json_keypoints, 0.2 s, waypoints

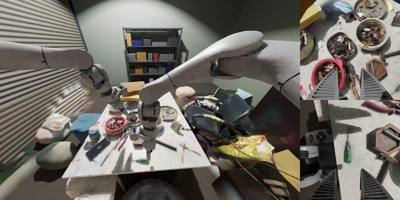R 315 34 115, 0 0 -100, 100 -4 0, 59. L 524 213 248, 36 -12 -93, -62 -77 -14, 57. Base. Camera 47 26 665, 84 0 -54, 0 -100 0
{"right": {"points": [315.2, 33.7, 235.1, 275.3, 35.0, 115.2, 354.6, 32.1, 115.0]}, "left": {"points": [481.4, 227.8, 359.0, 500.4, 183.3, 242.6, 548.4, 242.9, 253.3]}, "base": [0.0, 0.0, 0.000]}

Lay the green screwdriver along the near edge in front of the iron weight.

{"done": true}
